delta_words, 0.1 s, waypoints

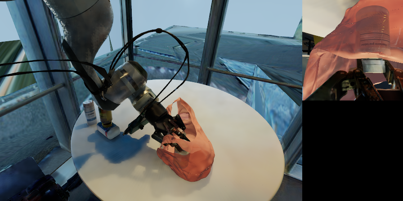R 112 431 413, 66 47 -59, 67 1 75, 37. Camera 525, 1 53 85, 100 -1 0

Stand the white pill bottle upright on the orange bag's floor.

R right 1 away 1 tipaway 1 close 37
